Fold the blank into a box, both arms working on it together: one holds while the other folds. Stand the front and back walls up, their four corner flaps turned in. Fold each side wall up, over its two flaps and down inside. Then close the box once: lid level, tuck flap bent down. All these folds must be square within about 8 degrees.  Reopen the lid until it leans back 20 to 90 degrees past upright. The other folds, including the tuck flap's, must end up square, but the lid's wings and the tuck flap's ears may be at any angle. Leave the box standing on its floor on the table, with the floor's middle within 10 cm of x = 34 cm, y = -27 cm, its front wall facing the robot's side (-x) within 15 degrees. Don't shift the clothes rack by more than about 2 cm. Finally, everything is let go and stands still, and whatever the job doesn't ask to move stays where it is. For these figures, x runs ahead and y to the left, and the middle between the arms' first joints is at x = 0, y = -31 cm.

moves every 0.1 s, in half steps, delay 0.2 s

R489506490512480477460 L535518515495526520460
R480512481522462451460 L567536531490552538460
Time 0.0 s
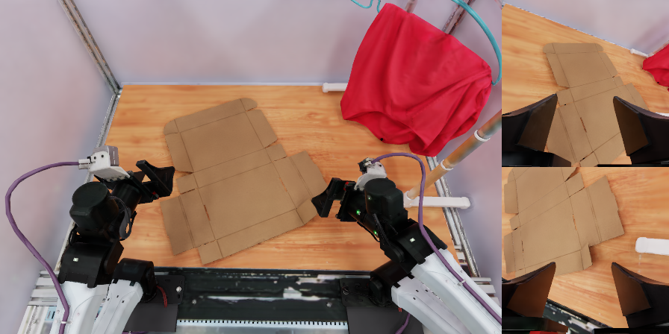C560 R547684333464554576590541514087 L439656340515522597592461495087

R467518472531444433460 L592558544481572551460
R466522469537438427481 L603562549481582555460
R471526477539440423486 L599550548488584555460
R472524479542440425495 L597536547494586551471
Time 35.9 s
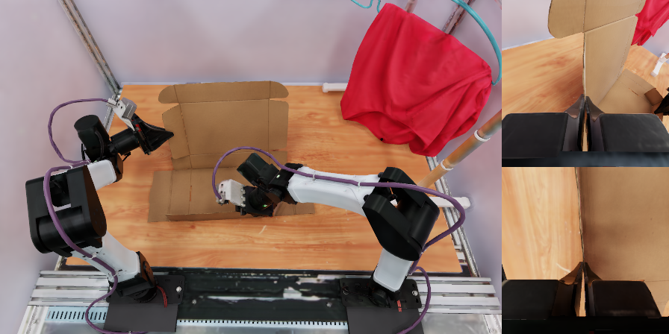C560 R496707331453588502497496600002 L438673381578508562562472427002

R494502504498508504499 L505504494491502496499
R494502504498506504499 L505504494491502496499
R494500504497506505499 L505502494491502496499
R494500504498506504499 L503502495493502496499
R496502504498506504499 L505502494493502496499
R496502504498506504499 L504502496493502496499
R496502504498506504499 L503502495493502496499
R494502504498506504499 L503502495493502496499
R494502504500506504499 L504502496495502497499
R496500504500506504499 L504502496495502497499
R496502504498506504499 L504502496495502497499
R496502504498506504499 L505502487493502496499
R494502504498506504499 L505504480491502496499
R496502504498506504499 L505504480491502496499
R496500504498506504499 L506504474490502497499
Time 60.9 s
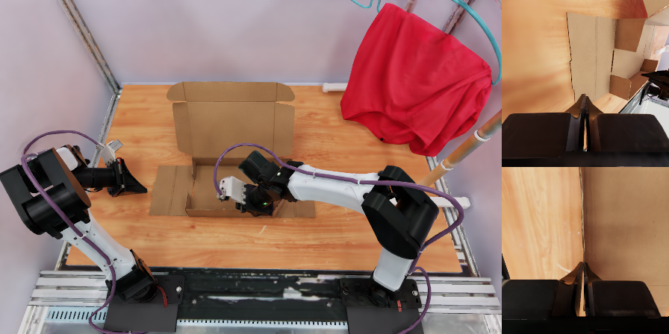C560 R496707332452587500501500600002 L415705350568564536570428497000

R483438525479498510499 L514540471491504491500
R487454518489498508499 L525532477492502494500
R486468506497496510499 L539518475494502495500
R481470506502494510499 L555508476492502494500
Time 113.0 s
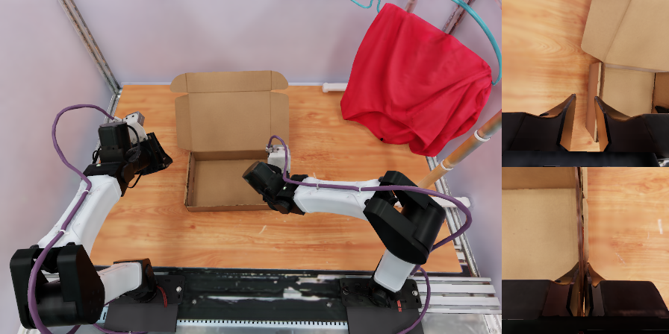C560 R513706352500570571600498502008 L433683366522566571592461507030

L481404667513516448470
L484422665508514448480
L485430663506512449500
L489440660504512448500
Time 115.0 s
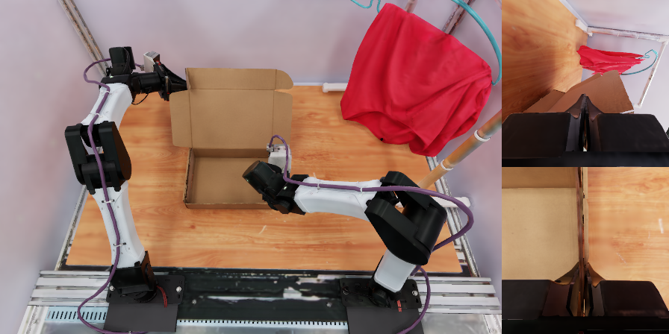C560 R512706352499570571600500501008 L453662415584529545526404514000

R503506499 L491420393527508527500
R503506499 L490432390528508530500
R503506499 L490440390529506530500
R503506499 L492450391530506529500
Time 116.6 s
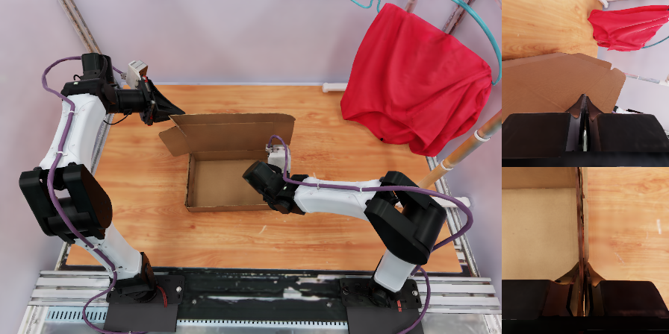C560 R513706352500571571600497502008 L453648378580543541546411504000

L500498504
hold
hold
hold
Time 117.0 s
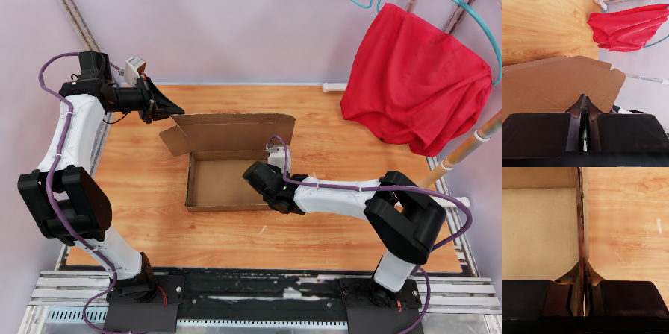C560 R513706352500571571600498502008 L452647379580543543547412501000

hold
hold
hold
hold
L503504499
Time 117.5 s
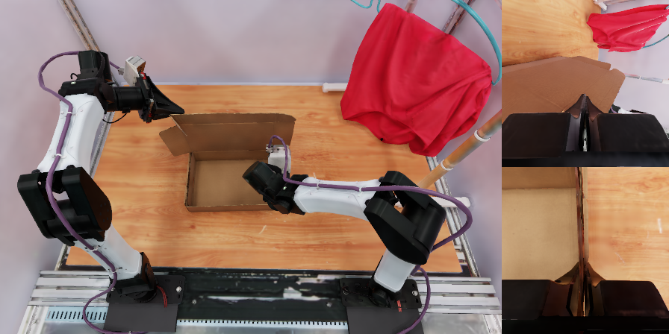C560 R513706352500571571600498502008 L452647379580543543547412500000

L503504499
L501504498
L501504498
R502500501500500500523 L501504498
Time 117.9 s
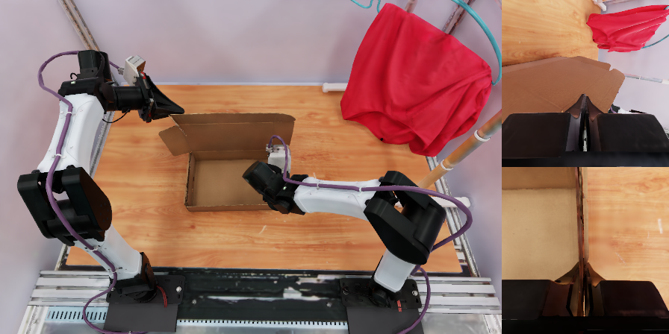C560 R513706352500570571600498502008 L452647379580542543547412500000

R502500501500500500523 L501504498
R502500501500500500521 L500504500
R504502497 L500504500
R504502496 L500504500
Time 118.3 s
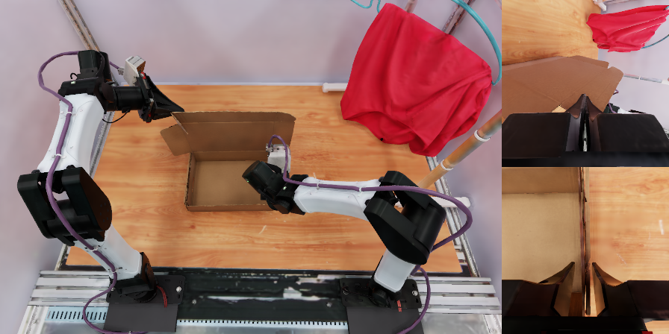C560 R512706353499570571600499501027 L452647379580543543547412501000

R504504496
R504504496
R513506493496502496500
R520510488493502492500
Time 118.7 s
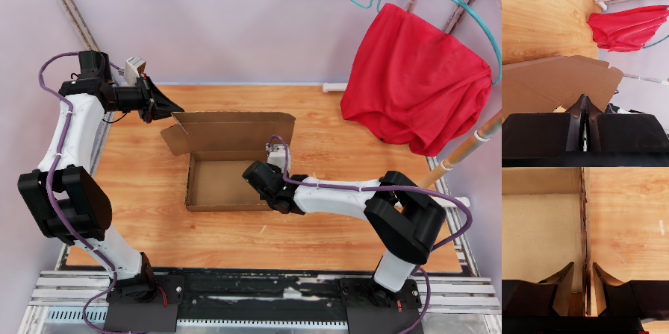C560 R512706353499570572600500501029 L452647379580543542547412501000

R519480471493502492500
R516450454495502493500
R501420440494496499500
R481392432494490508500
R498384445484484528500
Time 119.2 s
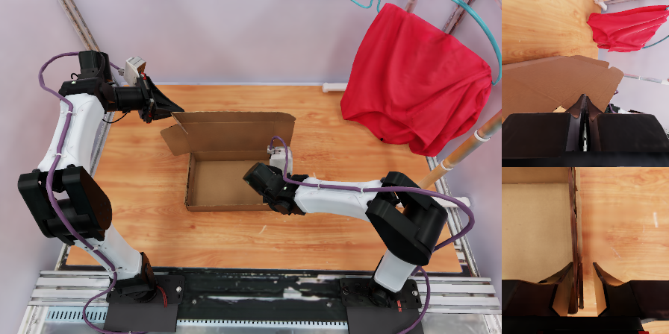C560 R515706349503573568600496501029 L452647379580543542547412501000

R531394455469482540500
R572420469455478549500
R594444478450474551500 L500502500
R600482474446466549500 L496506482498498504500
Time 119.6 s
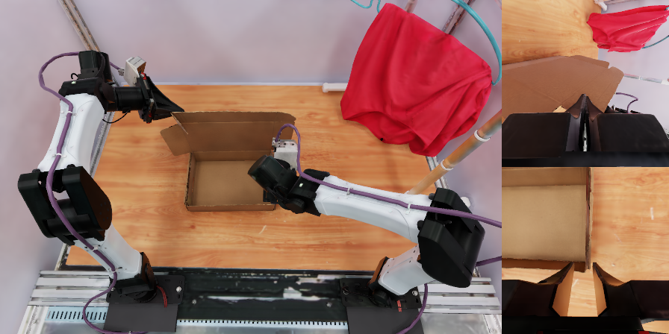C560 R512690343490574566600508506029 L452647379580543542547412501000

R591506470445458551500 L493510465498496508500
R589520484449462553500 L496520442499494511500
R589520498454470555500 L498524423503494517500
R546516489468472542470 L502528407509494522500
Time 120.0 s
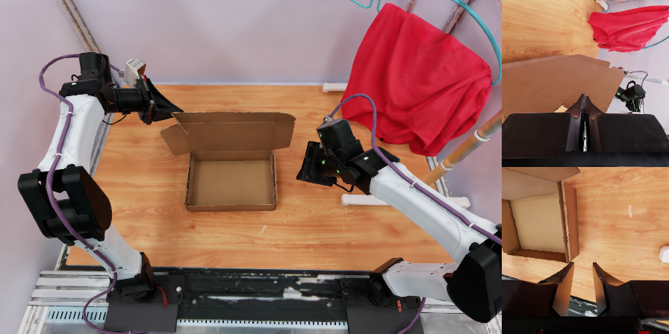C560 R534681348468580550593538499029 L452649377580544542547412504000

R505508478480470530470 L503534405513494527500
R467488472495470520480 L507554407513492527500
R463476479503474517500 L507570414514492530500
R473480487504482511500 L512582428514492530500
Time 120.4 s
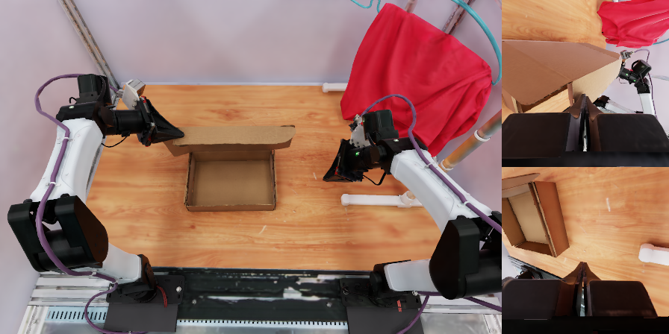C560 R547686350454582535585552492000 L453654363576549543552415507000

R480480490504484509500 L514588440515492528500
R483482494503488508500 L515592456518490527500
R488486496502492505500 L514596467517488524500
R495492502501500503500 L515594483517488524500
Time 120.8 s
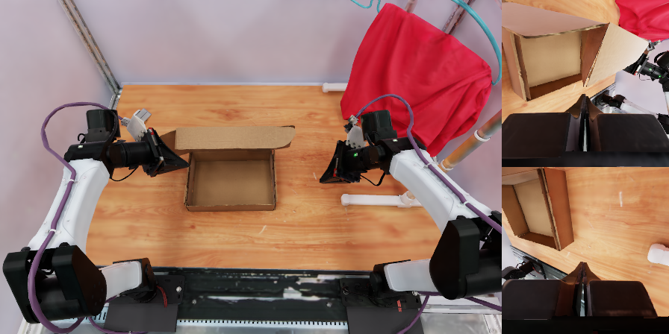C560 R544684348448579532583555498000 L455666348569556546560420506000

R501498507500506500500 L514590494518488522500
R461494525500508500500 L514584507517488520500
R418486542502508501500 L512578513518488518500
R380492556503508499500 L507562521517488515500
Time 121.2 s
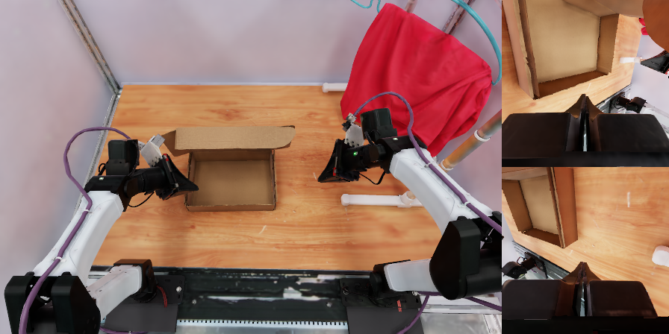C560 R542683348446578531582557501000 L460682340564561547567426505000

R369506569504512500500 L504550524515490514500
R375532569503518499500 L500536527514490512500
R381548568503520499500 L498532521511492510500
R385566559503520499500 L489530512509496513500
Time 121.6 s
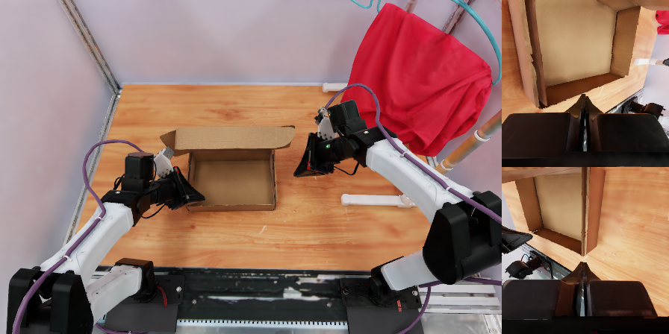C560 R524681351443577527581558507000 L462693339559564549572430504000

R389576552504516500500 L484526505510500516500
R427570544506518501500 L503500495532532539500
R461558537506516501500 L524478483553564556500
R490544533506518501500 L547464470569592573500
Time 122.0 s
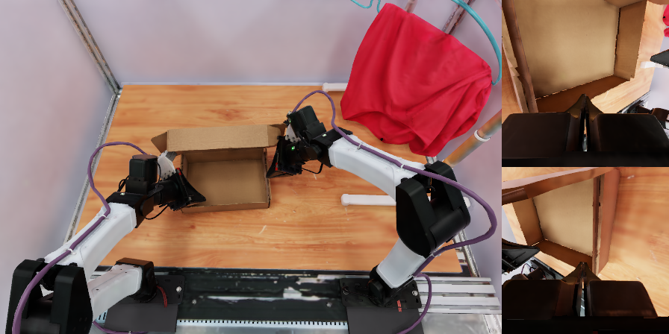C560 R506691355444579525582556506000 L461697340556566550575433504000

R504544527504516500500 L554450473582602577500
R510546516502514496500 L556464468582602573500
R515546510498514495500 L558484455577600570500
R516538508496514494500 L531496473554566552500
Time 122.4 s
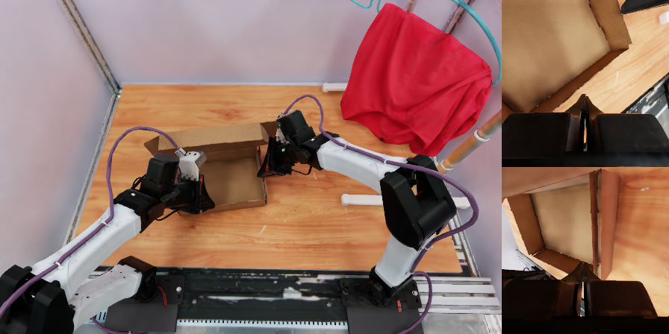C560 R501695357443577529581558507000 L471692333560568542579461452000

R515532510498514495500 L507494499539534533500
R515532510498514495500 L486490524525506517500
R513532509498514495500 L486488529520496510500
R513530506496512496500 L493486523515496505500
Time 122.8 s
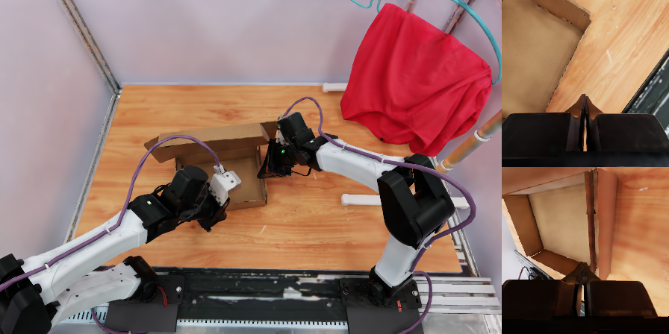C560 R501696358443577529581558507000 L479693325560572535558491419000

R511522505497508496500 L494484521512496504500
R506510505 L498484517511496501500
R505506503 L501486512507498499500
R505504498 L501492507
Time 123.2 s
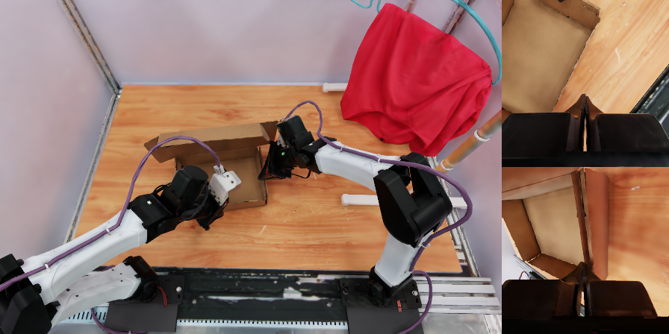C560 R502699358445578530582557503000 L477693327556573538559497419000

R505504498 L503494504
R505504498 L504494502
R504504497 L504494502
R504504497 L504496502
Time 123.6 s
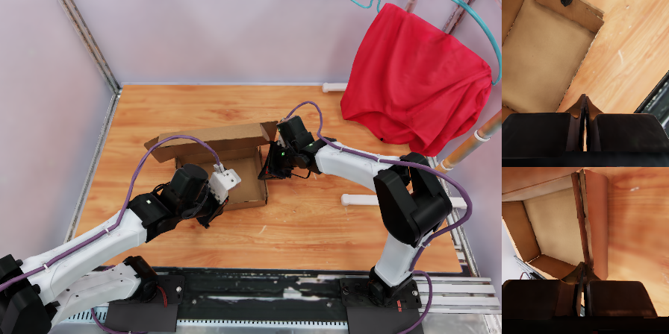C560 R502699358445578531582557502000 L477692328556573540560499420000

R504504497 L504498502
R504504497
R504502497
R504502497
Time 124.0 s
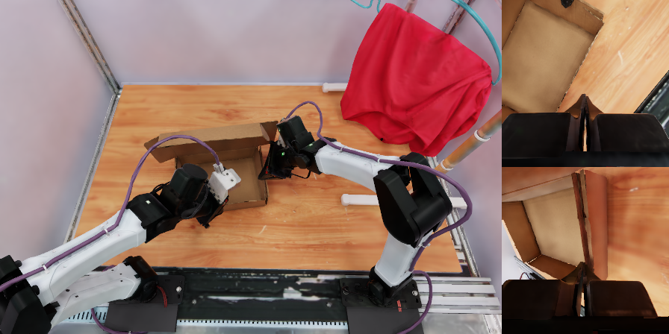C560 R502699358445578531582557502000 L477691328556572541560499420000

R502502496
R502502496
R502502496
R502502496
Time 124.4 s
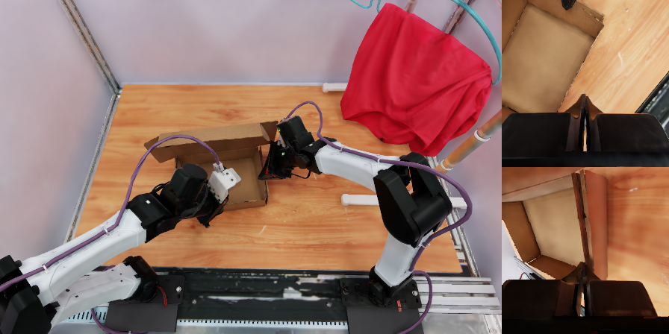C560 R502699358445578531582557502000 L477691329556572541560499420000

R502502496
R508486488 L479484480488482471500
R514468480 L454466461475462443500
R533466443501498498500 L431448459472446419500
R550464404504494497500 L425446453469442410500
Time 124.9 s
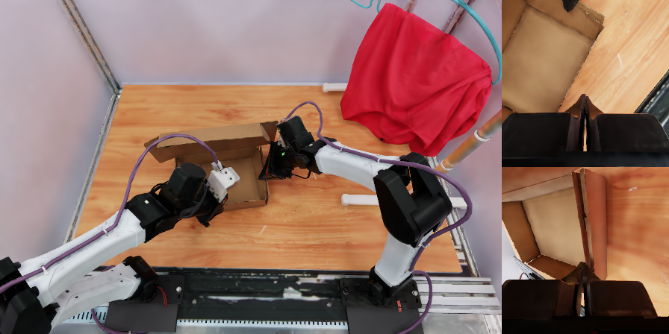C560 R502700358446578531582557502000 L476689329559569543563495422000

R551464376513472496500 L430452465464444410500
R538464371524452492500 L436456477461446409500
R508470381539420488530 L438460494458444405500
R491480384547396483530 L440452508462442402500
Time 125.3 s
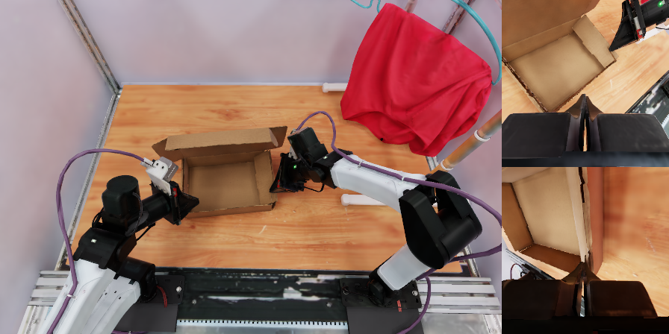C560 R510698347448580529584554502000 L462675329564541565577468444000

R465480418557370480526 L458452517467450405500
R445476445565350477500 L470452525474456409500
R420466494571338480500 L492470516481474435500
R397454535573330483500 L501488507488488458500
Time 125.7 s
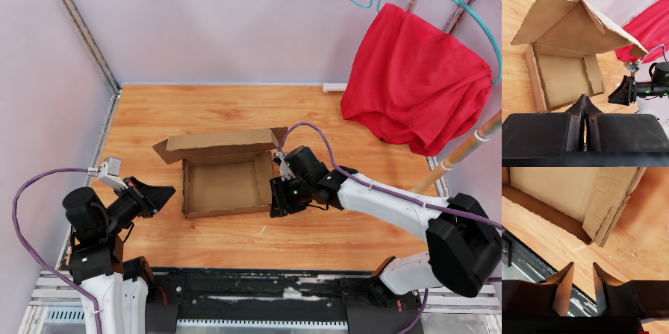C560 R513698329447582520580541544029 L447665333549525584570432479000

R391454566566344489500 L504502502490496475500
R395462575560358492500 L502512501492498485500
R429470547539400497500 L503518499494500490500
R457472519523436503500 L503520499494500495500
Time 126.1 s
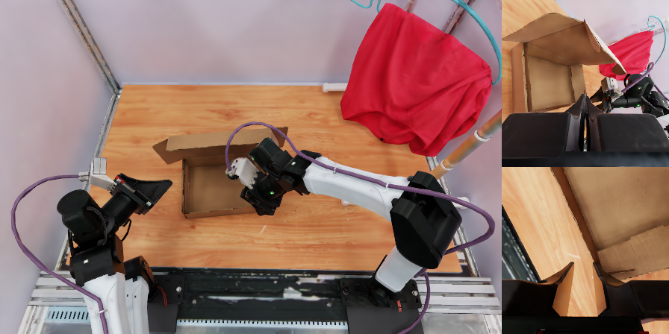C560 R499696334451587504522508597029 L446659335545516588552415489000

R476472495510464507500 L503520499494500495500
R475466492505478512500 L502512501
R468464493504486513500 L500506500
R465462494504490515500
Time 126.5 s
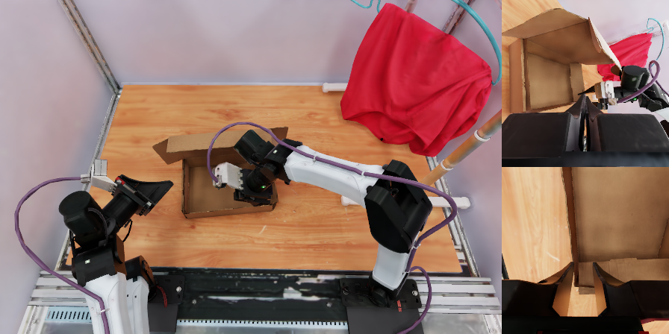C560 R496697339456590499491496600029 L446661335545517587549413491000

R466464496502492514500
R476470499501496512500
R487480503500500509500
R497490501
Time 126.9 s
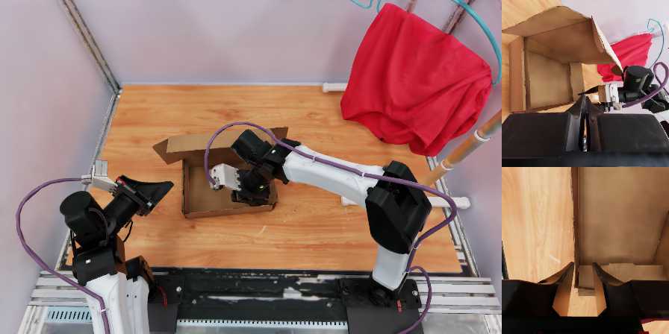C560 R493695338453588498486495599029 L446662335545517587548413492000

R502494501
R501494503
R503496504
R503496504
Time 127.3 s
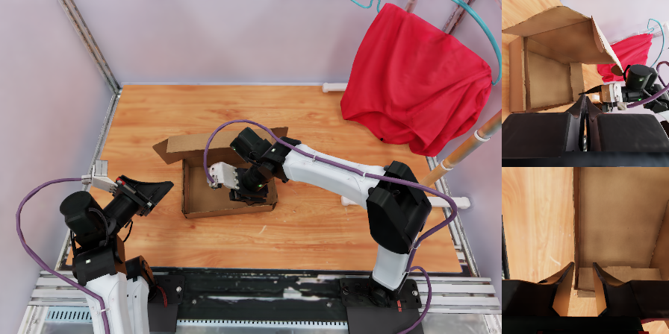C560 R491693338451587497485495599029 L446662335545517587548413492000

R503498504
hold
R502504501
R502506501
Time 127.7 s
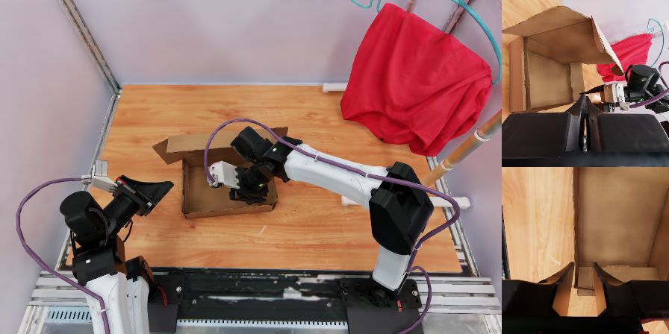C560 R491692338450587497485494599029 L446662335545517587548413492000

R502506501
R502506501
R503506499
R504506497
R501524489500504500500
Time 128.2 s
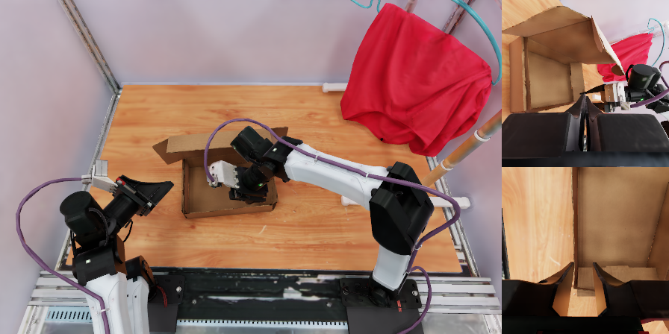C560 R491692338450586498485494599029 L446662335546517587549413492000

R497542479502508501500
R498540481502506501500
R493536492504504502500
R487526504507502504500
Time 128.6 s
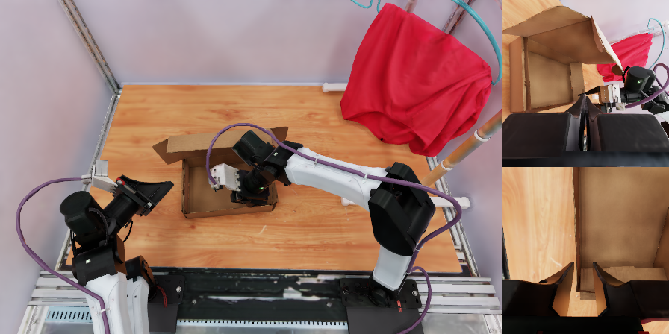C560 R492696336450587498488496599029 L446662335546517587549413492000

R490530511505502503500
R495528506
R497528505
R499532502
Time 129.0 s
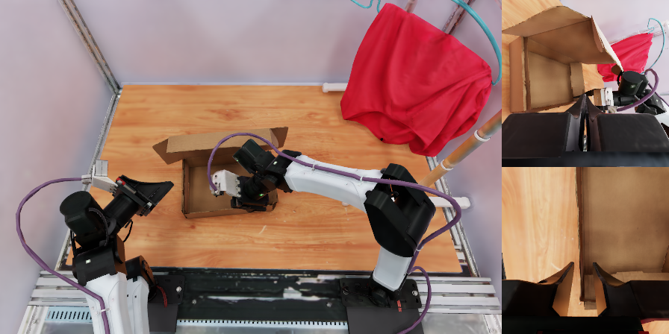C560 R492700335449586499489495599029 L446662335546517587549413492000

R504540500
R504542500499500493500
R504540502499500493500
R504540502499500493482
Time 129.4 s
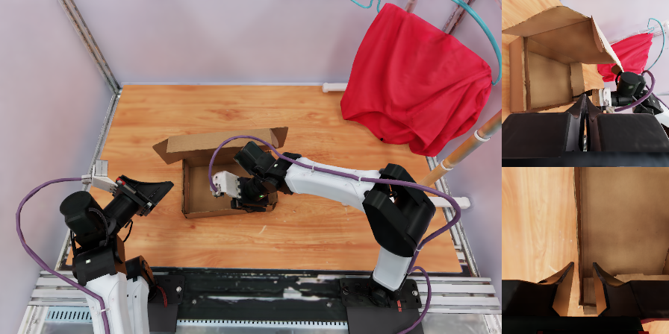C560 R491701336448585500489493599029 L446662335546517587549413492000

R504542500497500492482
R507540499497500492475
R507536499497500492487
R506532501499500493493
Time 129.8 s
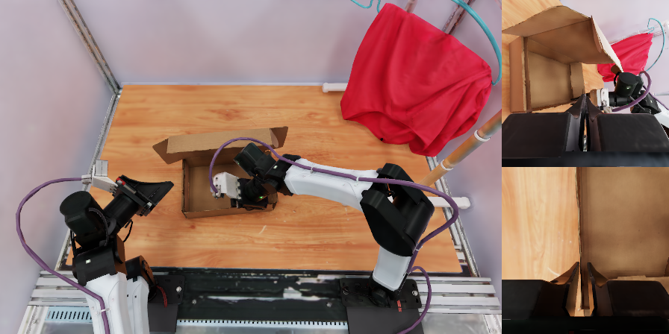C560 R491703336447585500489493599010 L446662335546517587549413492000

R506530501499500493500
R506530501499500493500
R506530501499500493500
R506530501499500493499
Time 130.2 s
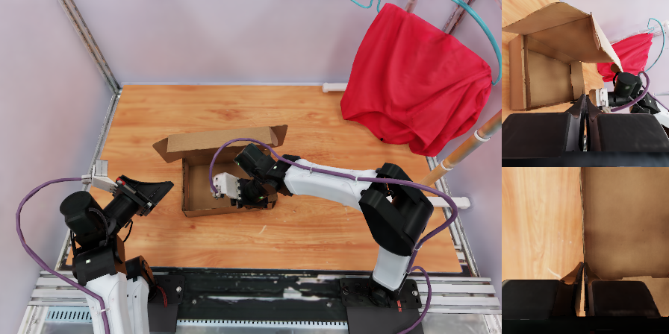C560 R491704336447585500489493599002 L446662335546517587549413492000

R506530501499500493499
R506530501499500493499
R504528500499500493499
R506528501499500493499
R506528501499500493499
R506528501499500493499
R506528501499500493499
R506528501499500493499
R506528501499500493499
R504528500499500493499
R506528501499500493499
R506528501499500493499
R503510499499500493499 L500500500500500500540
R501490498499500493499 L500500500500500500540
R504488496497504492499 L496502503500498500540
R506484492495508493499 L493502505498494499540
R512484486495514493499 L504482515493486487540
R516482481492520494499 L516464526487478478532
